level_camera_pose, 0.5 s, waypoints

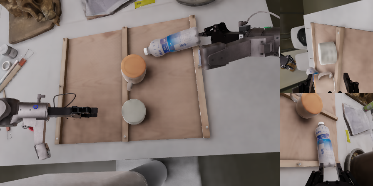R 47 544 282, -64 63 44, -3 -59 81, 28. L -312 604 99, 89 46 2, -46 89 -3, 69. Camera 706, -24 94 24, 97 25 0
R512636320436563544497441581028 L422651275589546502454589497069

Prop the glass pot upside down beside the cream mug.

R512636320436563544497441581029 L422651274589546502454589497070
